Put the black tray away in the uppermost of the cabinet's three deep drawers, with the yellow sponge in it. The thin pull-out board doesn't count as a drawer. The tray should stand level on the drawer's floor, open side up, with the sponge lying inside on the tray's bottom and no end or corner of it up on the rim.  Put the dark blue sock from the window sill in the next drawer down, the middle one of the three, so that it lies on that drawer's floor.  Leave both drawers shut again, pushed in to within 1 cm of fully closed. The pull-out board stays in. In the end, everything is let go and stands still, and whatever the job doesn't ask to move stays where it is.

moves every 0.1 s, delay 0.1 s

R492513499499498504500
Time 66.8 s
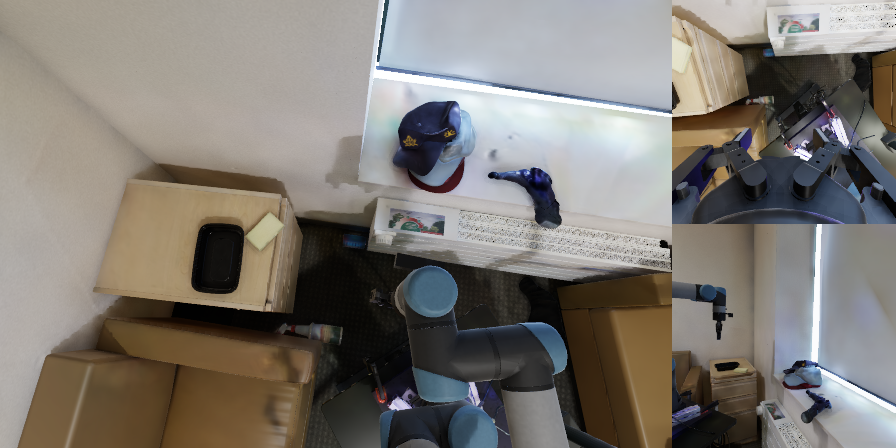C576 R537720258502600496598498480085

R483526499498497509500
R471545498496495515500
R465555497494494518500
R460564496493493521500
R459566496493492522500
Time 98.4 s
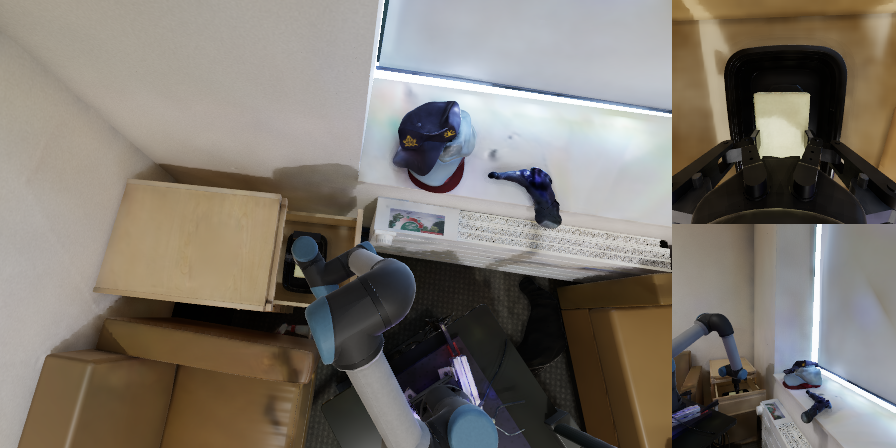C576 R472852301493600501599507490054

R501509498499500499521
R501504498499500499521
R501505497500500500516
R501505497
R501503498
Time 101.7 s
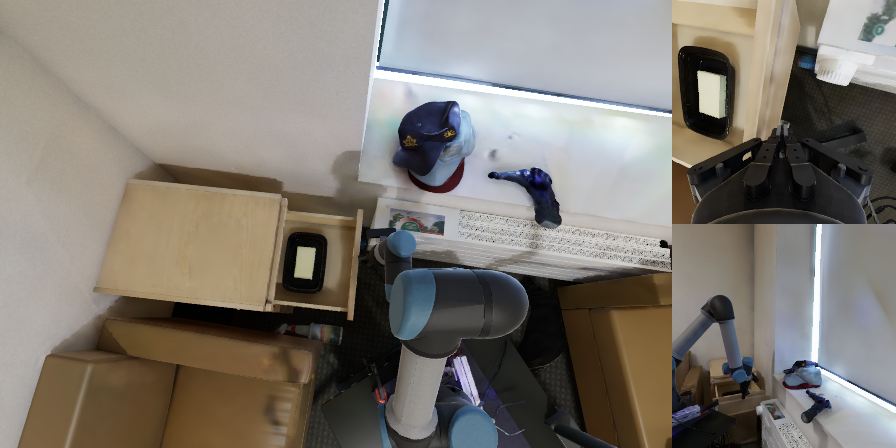C576 R529834298477597496597524510002

R499522502
R499509502
R500499502
R500499502
R500499502
R500499502
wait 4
R494499502501501501499
R487499503
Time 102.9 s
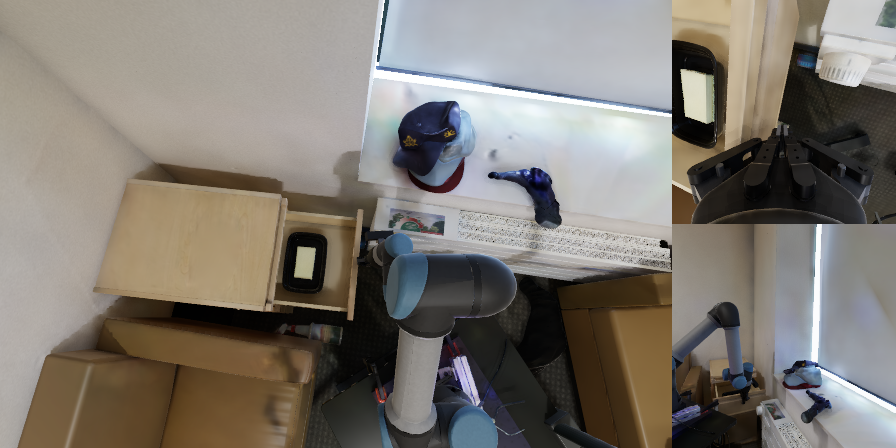C576 R528839298477597497597524510002

R481499503
R480500502501500501499
R470501503500500505499
R460502503499500508499
R448502504498499510499
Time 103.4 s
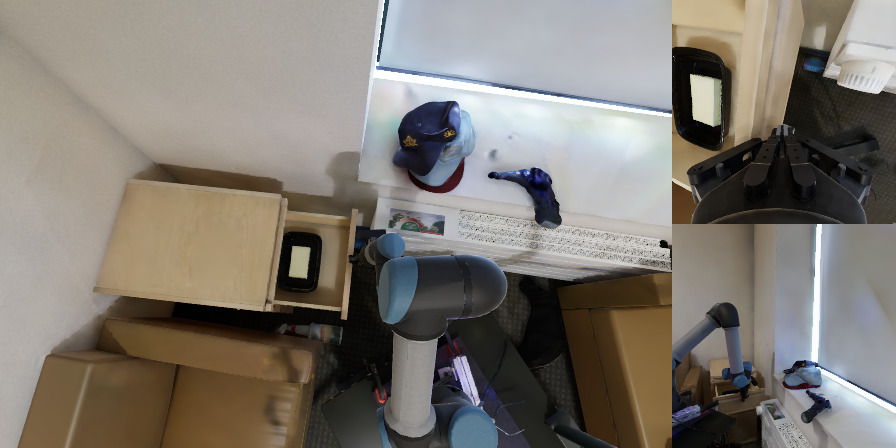C576 R519838300473596498596527509002

R444502504499499510499
R441503505499499511499
R442503504499500511499
R442503504498500512499
R442502504498500511499
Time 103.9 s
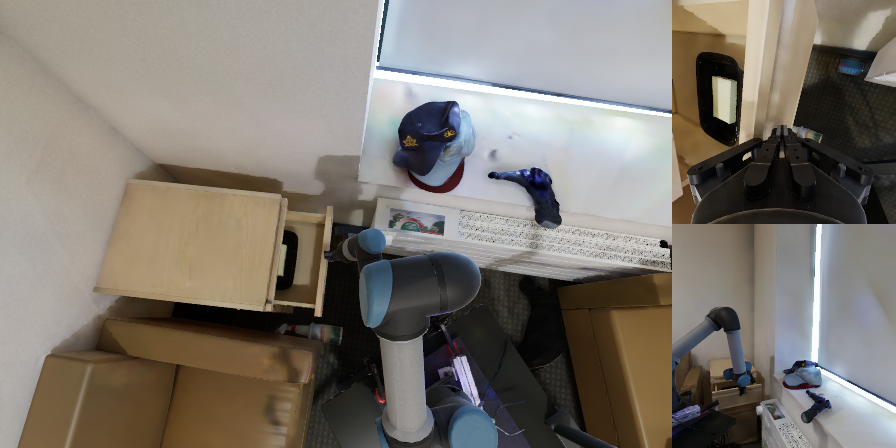C576 R494839303457590497590543509002

R442503504498500511499
R442502504499500511499
R446503504499500511499
R451502503499499510499
R465502501499499506499
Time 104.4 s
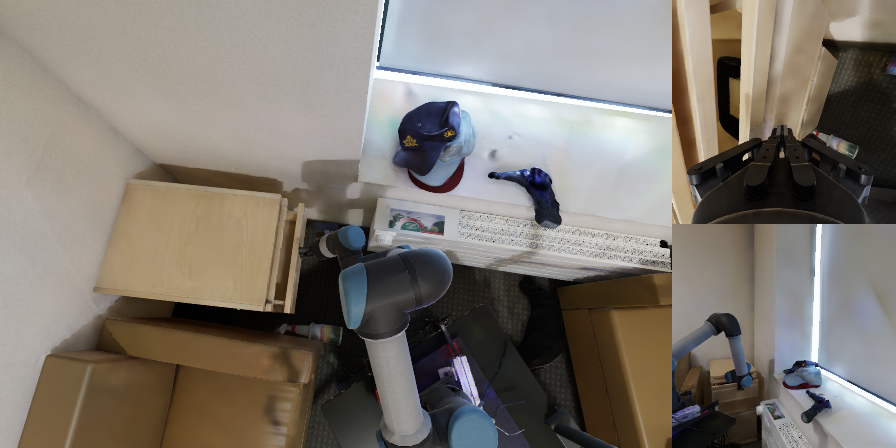C576 R467839306441580495580559508002

R475502500499500503499
R484503499
R485503499
R491502498
R495502498
